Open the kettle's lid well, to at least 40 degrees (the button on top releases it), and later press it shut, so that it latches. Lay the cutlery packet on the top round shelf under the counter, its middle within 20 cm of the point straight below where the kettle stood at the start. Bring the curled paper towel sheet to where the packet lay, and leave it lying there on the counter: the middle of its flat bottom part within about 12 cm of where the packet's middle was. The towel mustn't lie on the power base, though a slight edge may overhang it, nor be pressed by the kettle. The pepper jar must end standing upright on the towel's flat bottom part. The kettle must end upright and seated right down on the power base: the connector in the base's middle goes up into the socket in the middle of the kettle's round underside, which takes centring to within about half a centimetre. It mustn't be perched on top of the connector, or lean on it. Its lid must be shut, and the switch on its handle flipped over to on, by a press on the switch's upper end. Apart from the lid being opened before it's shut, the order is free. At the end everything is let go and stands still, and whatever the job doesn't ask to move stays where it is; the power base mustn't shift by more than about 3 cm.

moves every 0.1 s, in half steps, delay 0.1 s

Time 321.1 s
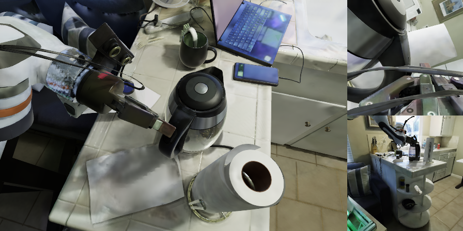C563 R500581282586523455496414449000e338529296

R513522511
R509522509
R508520507
R507520508
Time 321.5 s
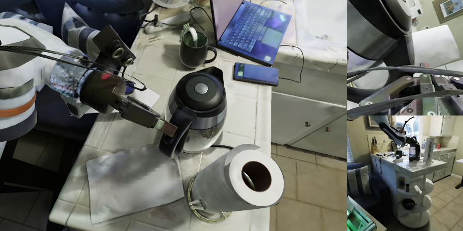C563 R501582283586523455497414450000e339530296

R507520508
R507520508
R498498496
R490476485
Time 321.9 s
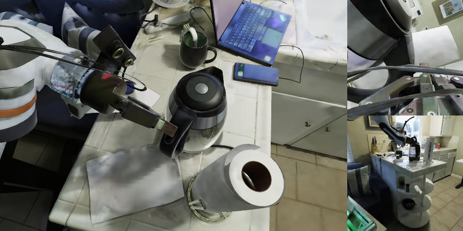C563 R501582283587522455497413450000e339530296

R461466496511498492500
R434458504519500485500
R429458504518502483500
R413464511522504481534
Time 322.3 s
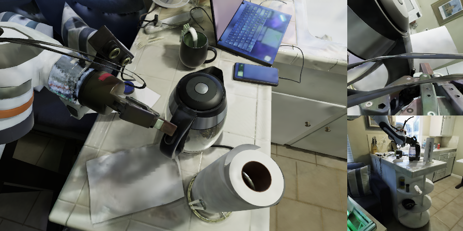C563 R500581283588521457494416447000e338529296

R408472515523506479534
R410478514522508477532
R421478509516508480522
R429480504515508481540
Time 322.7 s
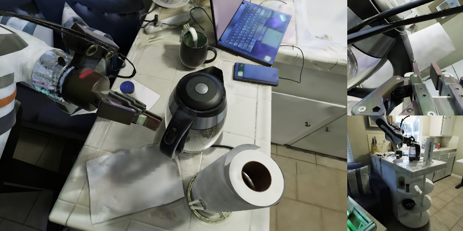C563 R493581287589519459488423438026e332525296

R436478498514508483540
R439478497512508484540
R444476496510508485540
R446474497508506485537
